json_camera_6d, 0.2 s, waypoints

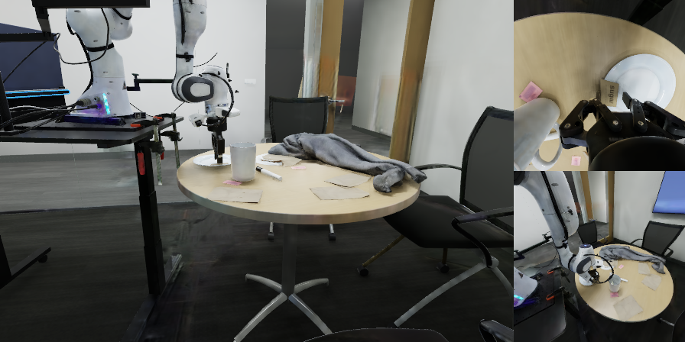R -152 -46 1168, -1 95 30, -30 -29 91, 58. Camera 332, 0 -96 -29
{"arm": {"position": [-0.152, -0.046, 1.168], "rotation": [-0.953, 0.081, -0.292, -0.302, -0.290, 0.908], "gripper": 0.058}}

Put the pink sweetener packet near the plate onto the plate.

{"arm": {"position": [-0.151, -0.050, 1.166], "rotation": [-0.954, 0.084, -0.289, -0.301, -0.290, 0.908], "gripper": 0.058}}
